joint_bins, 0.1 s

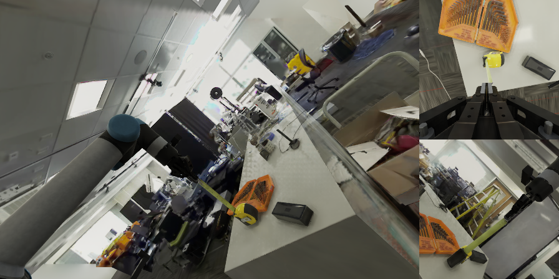R joints -174 -82 75 -82 -90 -12, 525 194 289, 0 0 -100, 32 -95 0, 1. Camera 295 -435 386, 54 84 -7, 52 -40 -75

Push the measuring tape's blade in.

128 129 137 119 128 128 0
